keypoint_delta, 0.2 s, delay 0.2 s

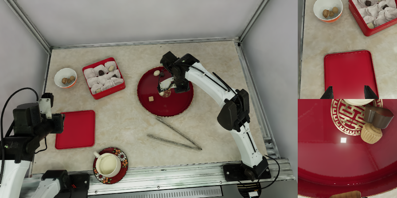R 153 839 427, 14 98 15, -20 -12 97, 30. L -365 720 235, -1 79 62, 100 0 0, 36. Camera 927, 0 92 40, 100 0 0

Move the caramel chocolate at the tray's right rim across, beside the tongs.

R453483450497499496493504486 L500500500495500500504500500
